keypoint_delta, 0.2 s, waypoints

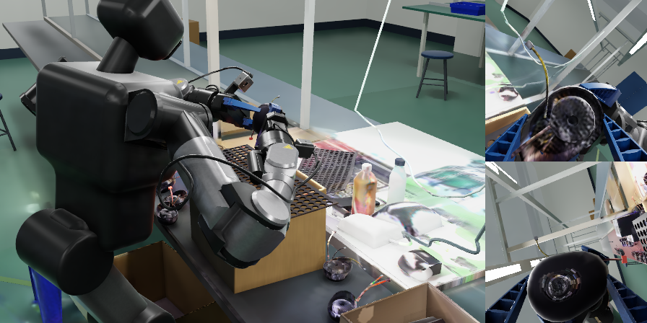R 58 458 1393, -6 -10 99, -31 95 8, 82. L 51 456 1405, 82 -1 -57, -41 -70 -59, 80. Camera 844, 0 38 92, 100 0 0

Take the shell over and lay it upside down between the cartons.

R500500500487539503512461497 L501499500491485488508514512
